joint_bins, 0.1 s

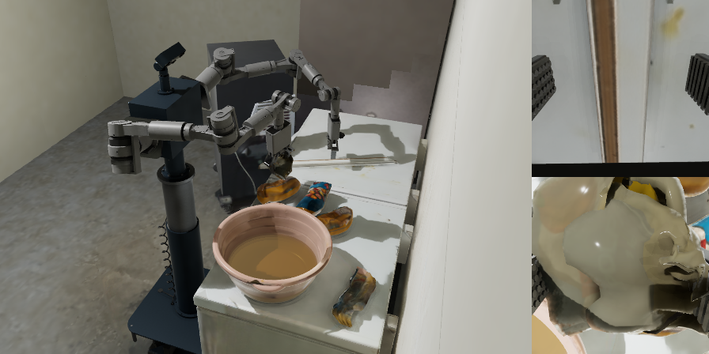R joints 7 78 25 -65 97 90 -84, 429 -10 264, -2 18 -98, 45 88 15, 66. L joints 12 40 -3 -79 -98 71 -62, 531 484 59, 1 0 -100, 40 -92 0, 79. Camera 903 -1476 1269, -28 78 -56, 94 34 0

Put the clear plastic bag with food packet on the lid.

114 145 110 138 113 117 131 79 128 128 128 128 128 128 128 254
